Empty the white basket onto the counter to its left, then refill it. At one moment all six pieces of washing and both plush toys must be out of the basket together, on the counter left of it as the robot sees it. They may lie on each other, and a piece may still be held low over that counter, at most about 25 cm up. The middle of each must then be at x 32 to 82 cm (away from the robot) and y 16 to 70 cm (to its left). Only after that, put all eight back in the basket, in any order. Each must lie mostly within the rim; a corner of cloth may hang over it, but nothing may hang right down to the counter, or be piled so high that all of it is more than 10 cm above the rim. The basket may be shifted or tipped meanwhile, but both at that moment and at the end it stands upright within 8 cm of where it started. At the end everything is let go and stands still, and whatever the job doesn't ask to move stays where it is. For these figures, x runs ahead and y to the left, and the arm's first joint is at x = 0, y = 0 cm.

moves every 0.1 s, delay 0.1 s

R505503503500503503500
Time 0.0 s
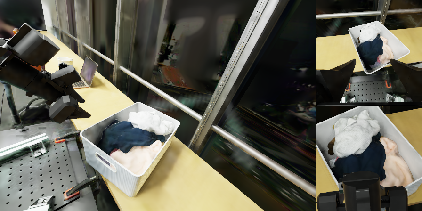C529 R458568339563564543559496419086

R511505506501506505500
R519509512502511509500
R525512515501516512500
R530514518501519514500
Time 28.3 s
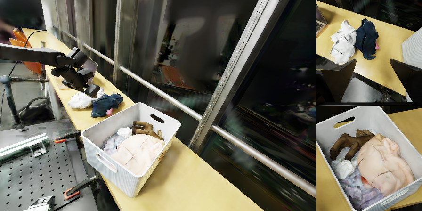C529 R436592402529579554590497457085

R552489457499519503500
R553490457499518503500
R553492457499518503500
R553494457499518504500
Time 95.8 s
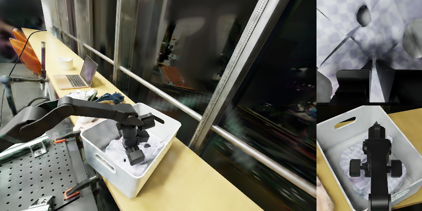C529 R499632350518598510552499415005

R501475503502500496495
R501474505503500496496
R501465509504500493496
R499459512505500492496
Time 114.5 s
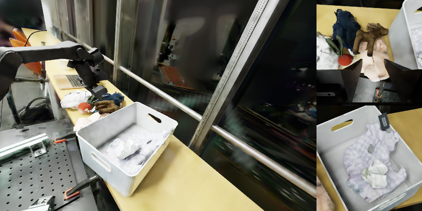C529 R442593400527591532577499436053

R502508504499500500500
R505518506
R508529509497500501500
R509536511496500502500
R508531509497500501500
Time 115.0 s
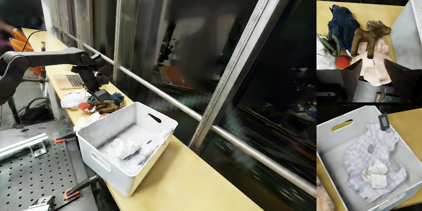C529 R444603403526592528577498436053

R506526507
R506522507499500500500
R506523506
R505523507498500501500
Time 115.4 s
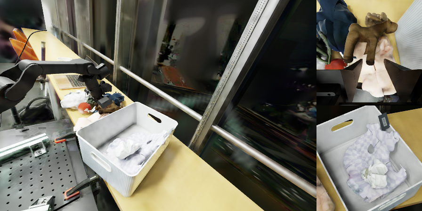C529 R447613406526593526577497436053

R506522507
R506521505
R505519505
R502511503499500501460
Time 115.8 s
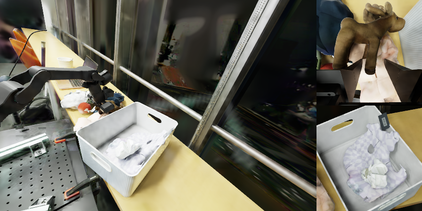C529 R449621408525593526577497436053

R501505501499500501460
R501500500500500500462
R500500500500500500473
R500500500500500500474
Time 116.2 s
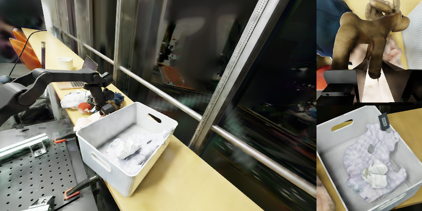C529 R449622409524594525577497436027

R500500499500500499474
hold
hold
hold
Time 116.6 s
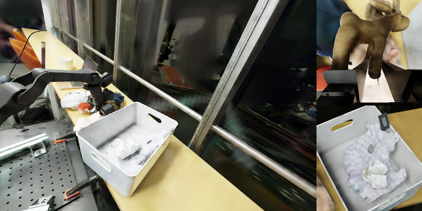C529 R449622408525594525577497436027

hold
R500493500
R499486500502500499490
R500481500503500498490
R500482500503500499490
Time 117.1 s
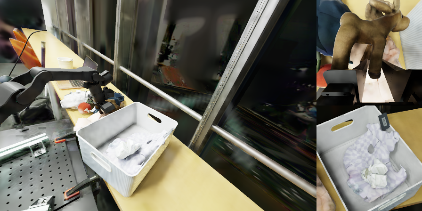C529 R449618408526593527577497436027

R500481501504500499490
R500481500504500498490
R500474500506500497490
R500468501507500496490
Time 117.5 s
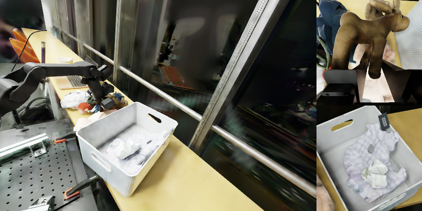C529 R449610408528591532577499436027

R501456501511500494490
R500449501513500493490
R501445501514500493490
R500445501513500494490
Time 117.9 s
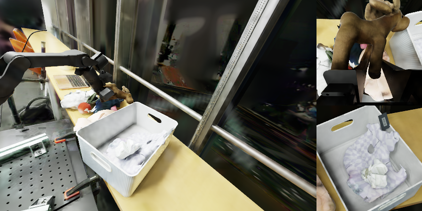C529 R450591410535581546577503436027

R500447501512500494490
R501450501512500494490
R501463500509500495490
R501473501507500496490
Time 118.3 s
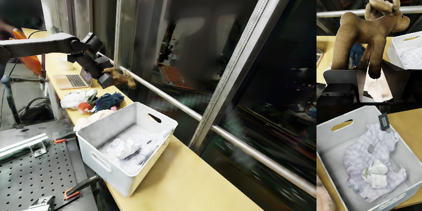C529 R450571411541570558577507437027

R500488501503500498490
R500496500
hold
hold
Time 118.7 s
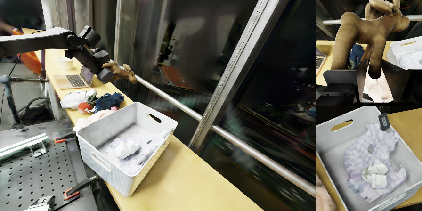C529 R451568411542568560577507437027

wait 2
R507500494499499499490
R515500487498498497490
R528499476497496495490
R535500469495494494490
R542501464494493493490
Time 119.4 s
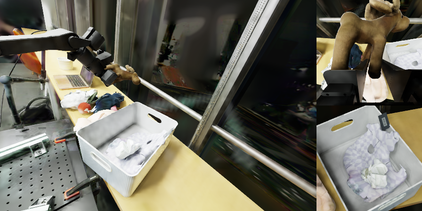C529 R460568403543568559581500441027

R544501462494493492490
R545500461494493491490
R544499462495492491490
R544503461494492492490
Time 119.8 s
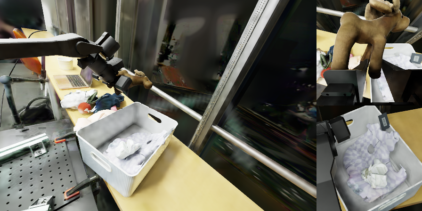C529 R479567387545568559586487450027

R544505462494493493490
R539517466492494497490
R532528470491494501490
R519539480490496506490
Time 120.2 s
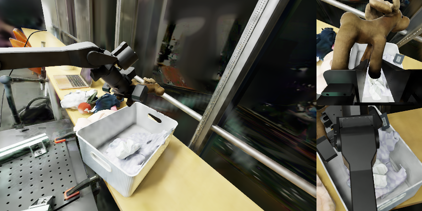C529 R494573373542571556589478460027

R510547488490497509490
R502550495491499511490
R500550496491500512490
R499546498492500511490
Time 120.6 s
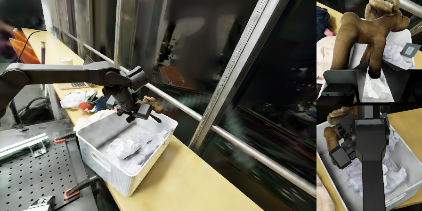C529 R496593370530583547593486465027

R499541498493500509490
R499535501495500507490
R500531502496500506490
R501527503497500504490
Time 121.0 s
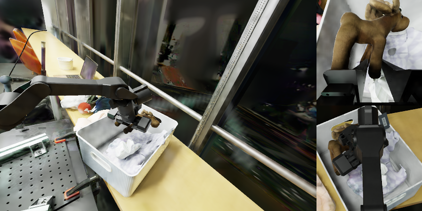C529 R495608369520589540594494466027

R501525503497500503490
R502514501499500502529
R500506501500500501529
R500499500500500500527
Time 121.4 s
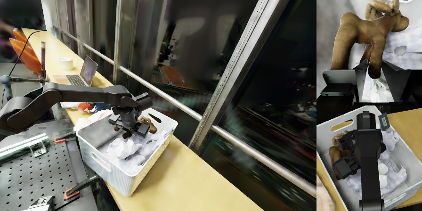C529 R495614370518591538594496466049

R500500500500500500506
hold
hold
hold
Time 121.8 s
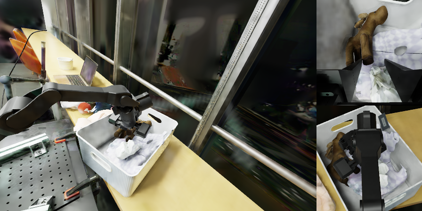C529 R495614370518591538594496466055

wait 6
R499490497500500499500
R497480494501500498500
R495469490502500497500
R494463488503500496500
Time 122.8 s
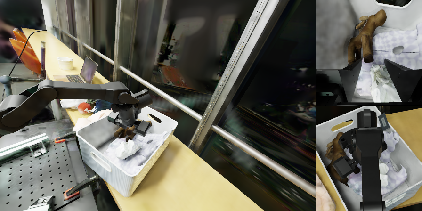C529 R494607368520590539594494466055

R493461487503500496500
R493459488503500496500
R483462499502499497531
R472462510502498497531
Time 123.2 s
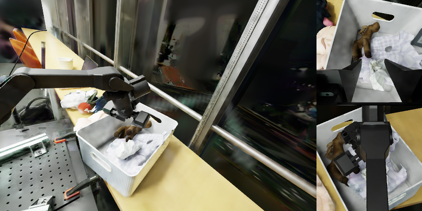C529 R491591364524587543593491466068

R458475524500497499518
R450487531499497501500
R445496535498496503500
R445499534497497504500
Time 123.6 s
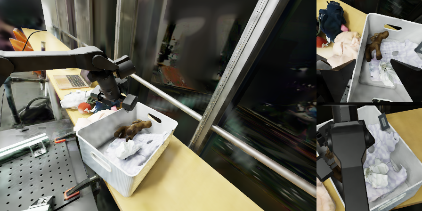C529 R472584376522588543595491471086

R445502533496497504500
R446504533496497503500
R446508533497497503500
R446512534498497503500
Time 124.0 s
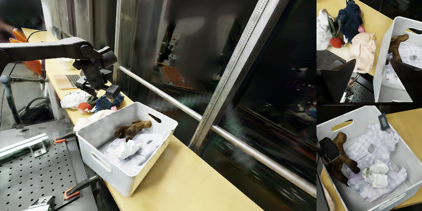C529 R450586390516590540597493475086

R447518533497497503500
R449521533497497503500
R449525532497497503500
R450527531497497502500
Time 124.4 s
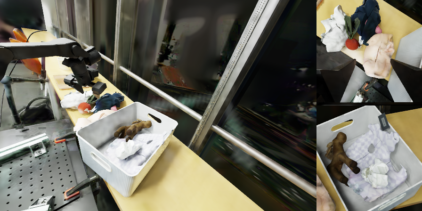C529 R429594403510593536598497480086

R455526528497498502500
R458523527498498502500
R470517520
R478512514499499501500
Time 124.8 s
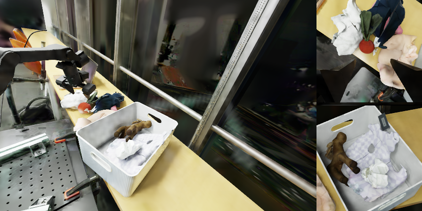C529 R412604414507594533599499483086

R489506507
R497501502
hold
hold
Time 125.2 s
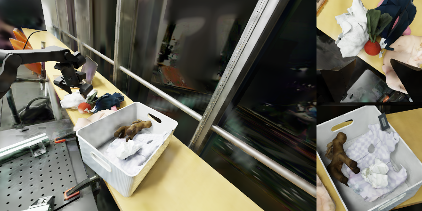C529 R409606415507594533599499483086

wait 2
R501505502499495498500
R502510503498490497500
R503519505497482494500
R504523507497476493500
R504527508497478493500
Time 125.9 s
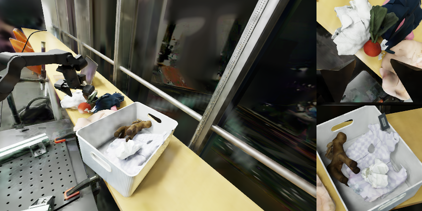C529 R411611418506595532600492506086

R504529508497482494500
R502528508498490497500
R502527508498495498500
R502526508
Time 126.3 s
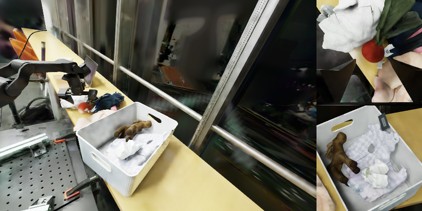C529 R412623422504595529597488523086

R502525507
R501524507499500500500
R501523506
R501513504499500501460
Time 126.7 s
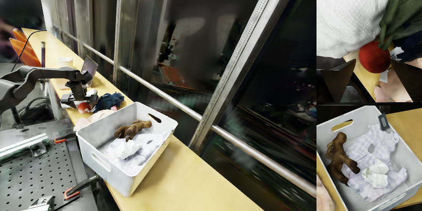C529 R412632424505596528597488523086

R500504502500500500460
R500499500500500500460
R500500499500500500460
R500500500500500500460
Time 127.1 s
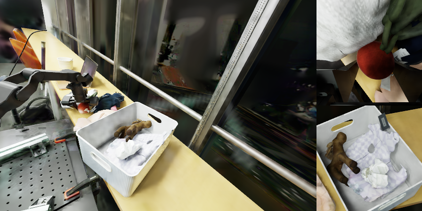C529 R412634424504596528597489523066

R501499500500500500460
hold
hold
hold
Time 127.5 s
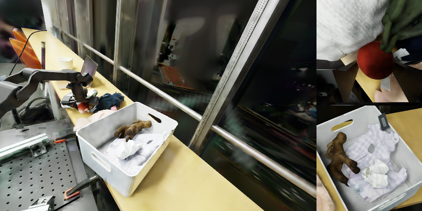C529 R412633424504596528597489523066

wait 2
R500493500501500500490
R499485500
R500480500503500499490
R500479500503500499490
R502480500503500499490
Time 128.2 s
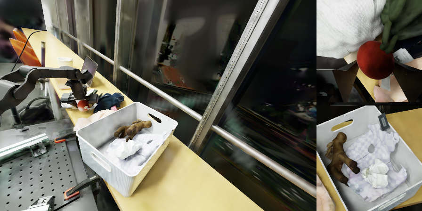C529 R412627424505595531596487523066

R503479500504500499490
R508471500507500498490
R513461500510500497490
R517451501513500496490
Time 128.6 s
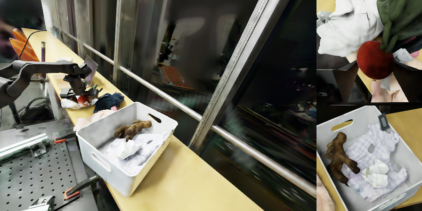C529 R415615425507592539596483522066

R519445501514501495490
R520444500515501495490
R520442500515500495490
R519446501514500496490
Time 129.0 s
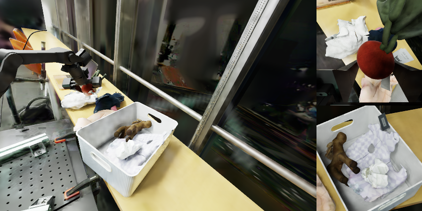C529 R423593426514581556595472517066

R518448501513500496490
R513460500510500497490
R509471500508500498490
R505487500504500499490
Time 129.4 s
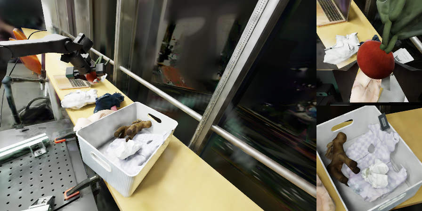C529 R428576427517572568593466513066

R502495500
hold
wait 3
R507500492499502501490
R513500484499504501490
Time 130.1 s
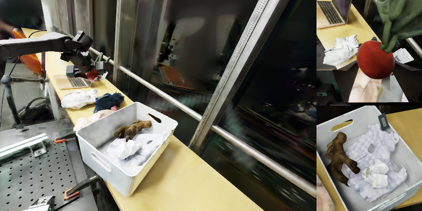C529 R429574426517571568593466512066

R525500469498509503490
R531501460497511504490
R537500454496513505490
R538499452496513505490
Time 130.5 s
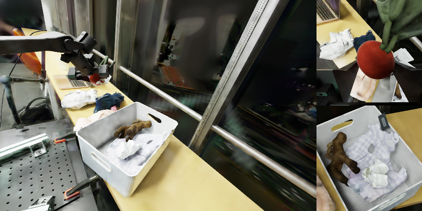C529 R442574410523574563595470500066

R538500451496513505490
R538500451497513505490
R538500451496513505490
R538501451496514505490
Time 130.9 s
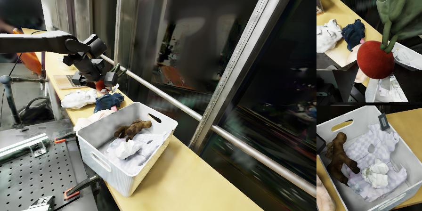C529 R457575390529579554596477484066

R538500452496513505490
R538500452496513505490
R538502451496513505490
R537503451496513505490
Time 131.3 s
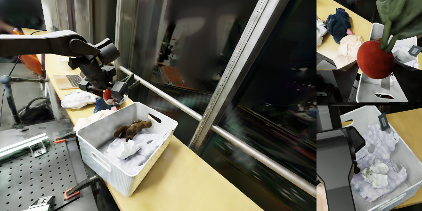C529 R472575369532584543592482466066

R532514456494512509490
R526525459491510512490
R514539471490506514490
R506547479489504515490
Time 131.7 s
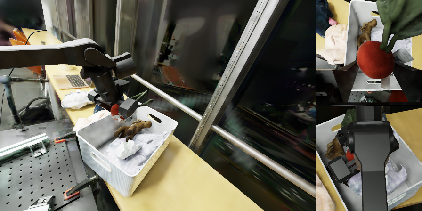C529 R482584351525592529589491455066

R498551489489502516490
R495552492489501517490
R494548495491500515490
R495543497492500512490
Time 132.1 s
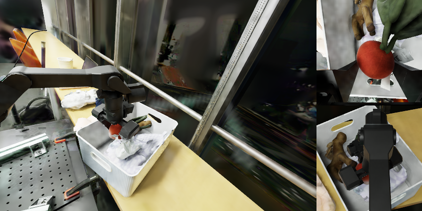C529 R480605347503599515589504454066

R497537498494500508490
R497533498496500506490
R498529499497500504490
R499526500
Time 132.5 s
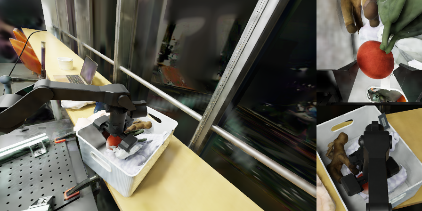C529 R478619346494599509588509454066

R500515500500500501521
R499506500500500501521
R499500500500500501520
hold
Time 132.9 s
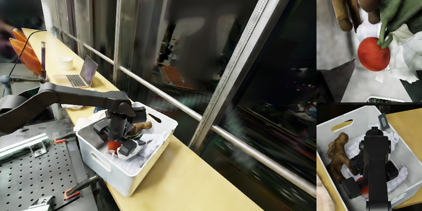C529 R478622346493599508588510454087

hold
hold
hold
hold
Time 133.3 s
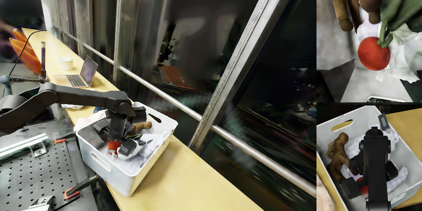C529 R478623346493599508588510454086

hold
hold
hold
hold
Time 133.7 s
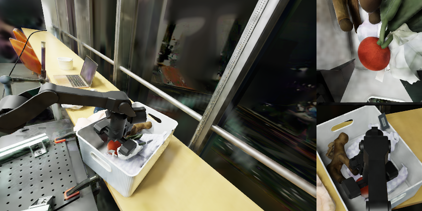C529 R478623346493599508588510454086

R501489500501500498500
R501478499502500496500
R502466498503500494500
R503458497505500493500
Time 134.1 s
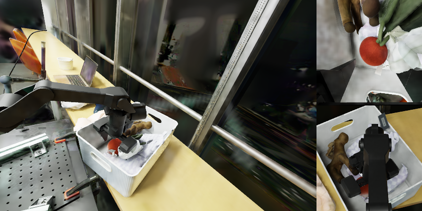C529 R479615346498599511588507454086

R502456498505500492500
R501456499505500492500
R492456512506500491500
R484455524507500490500
